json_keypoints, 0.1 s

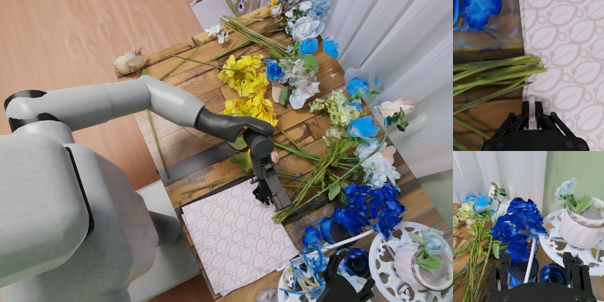R 466 -325 273, 92 25 -29, 27 -96 3, 72. L 407 -103 22, -4 -57 -82, -100 7 0, 9. Camera 240 -126 964, 12 24 -96, 90 -44 0
{"right": {"points": [354.6, -355.7, 307.3, 453.0, -280.9, 271.6, 478.1, -369.8, 274.1]}, "left": {"points": [411.4, -34.1, 119.9, 392.6, -101.8, 21.6, 421.1, -103.8, 21.7]}}

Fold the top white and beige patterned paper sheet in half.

{"left": {"points": [411.4, -34.0, 119.6, 396.9, -101.9, 21.2, 416.9, -103.3, 21.3]}}
